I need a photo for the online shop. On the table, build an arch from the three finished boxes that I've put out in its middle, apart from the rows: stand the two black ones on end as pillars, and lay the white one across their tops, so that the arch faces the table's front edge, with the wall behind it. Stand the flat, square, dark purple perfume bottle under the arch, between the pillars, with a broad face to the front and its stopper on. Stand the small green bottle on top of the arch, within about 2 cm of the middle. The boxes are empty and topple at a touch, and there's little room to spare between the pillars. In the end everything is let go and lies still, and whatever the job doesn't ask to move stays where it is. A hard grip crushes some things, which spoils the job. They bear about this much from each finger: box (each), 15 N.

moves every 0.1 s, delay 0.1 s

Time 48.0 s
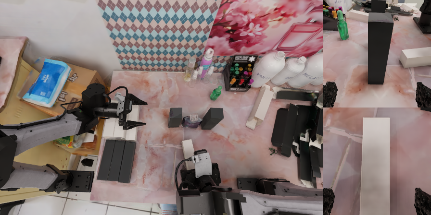C569 R531662253489585552598501519083 L485647300596526498498501400083

L499495499
L500495500
L500498500
hold
hold
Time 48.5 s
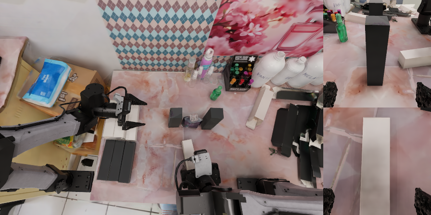C569 R531662253489585552598501519083 L484645299597525498497503400083

hold
R497505502500500499495
R495510504500500499495
R493520508500500500495
R492526511500501501495
R493528512500500502495
R491526512500500503495
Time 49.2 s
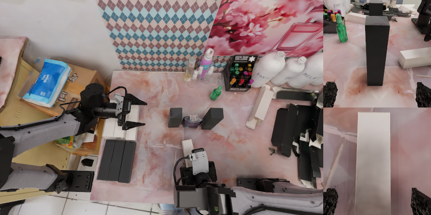C569 R531671256493585552598497517075 L484645299597525498497503400083

R492520510500499504495
R492515509500499504495
R493509506500499504495
R494505505500499504495
R494502503500499503495
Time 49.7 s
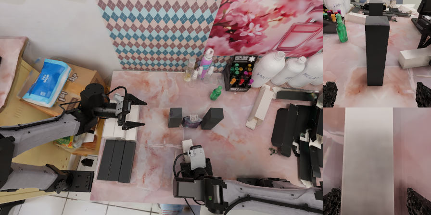C569 R531677259492585552598498518067 L484645299597525498497503400083

R495500502500500502495
R495499502500500502495
R496499502500500502495
R496499502500500502495
R497499501500500501495
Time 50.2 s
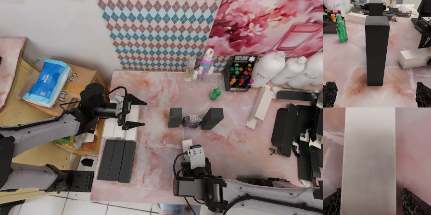C569 R531678259491585551598499518059 L484645299597525498497503400083

R498499500500500501495
R499499500500500501495
R499499500500500500495
R500499500500500500495
R500499500500500500495
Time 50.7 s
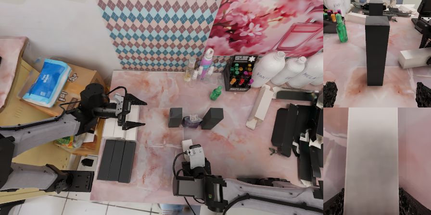C569 R530678260491585551598500518049 L484645299597525498497503400083

R500499500500500500495
R500499500500500500495
R500499500500500500495
R499499500500500500495
R499499500500500501495
